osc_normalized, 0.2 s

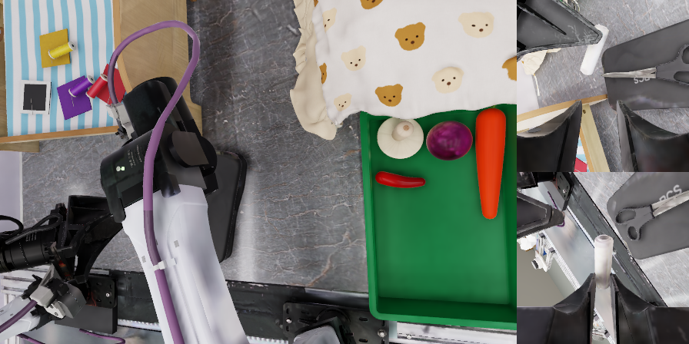R 231 -61 214, -27 68 -68, 44 -55 -71, 16. L 228 20 230, 15 -82 -55, -75 26 -60, 36. Camera 301 -349 675, -1 29 -96, 1 -96 -29

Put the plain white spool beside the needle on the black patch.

[0.005, 0.001, 0.001, -0.006, 0.005, -0.001, 1.00, 0.020, -0.007, 0.027, -0.017, -0.064, -0.123, 0.17]
